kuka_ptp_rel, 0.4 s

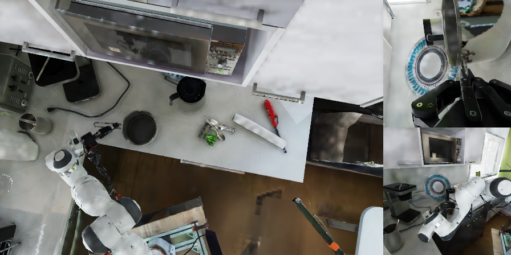R joints -3 39 32 -100 -94 78 51, 667 -9 96, 28 -95 -14, 6 16 -99, 5. Camera 375 -294 1467, 13 -4 -99, -29 -96 0

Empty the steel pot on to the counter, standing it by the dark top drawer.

PTP_REL {A1 0.04, A2 -0.13, A3 -0.14, A4 -0.06, A5 0.12, A6 0.24, A7 0.28}
GRIP(0.0)
